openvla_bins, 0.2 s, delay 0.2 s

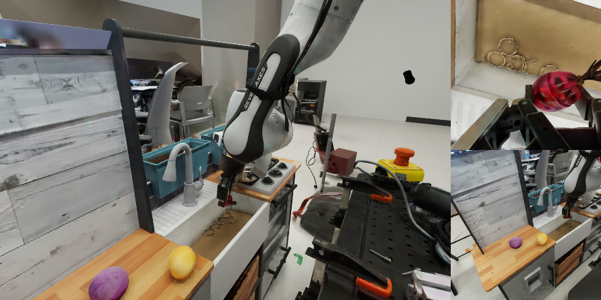R -2 153 742, -18 87 46, -29 40 -87, 49. Camera 542, 0 -94 -34

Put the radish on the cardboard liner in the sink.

130 146 130 126 130 128 25
